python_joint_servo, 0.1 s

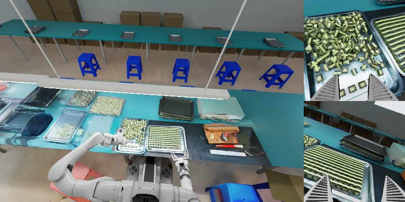R joints -156 5 5 -168 -20 -23 17, 365 -244 156, 93 4 -36, 15 -94 30, 119. L joints 84 87 -3 -131 -131 56 41, 444 221 108, 43 -26 -86, -33 -94 12, 65. Camera -93 -12 1260, 68 3 -74, 7 -100 3
right.servo_j([-2.715, 0.080, 0.084, -2.924, -0.354, -0.397, 0.301])
right.gripper.move(0.119)
left.servo_j([1.464, 1.517, -0.057, -2.283, -2.290, 0.974, 0.715])
left.gripper.move(0.065)

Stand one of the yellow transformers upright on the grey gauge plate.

left.servo_j([0.951, 1.357, 0.385, -2.221, -2.481, 1.048, 1.035])
left.gripper.move(0.059)
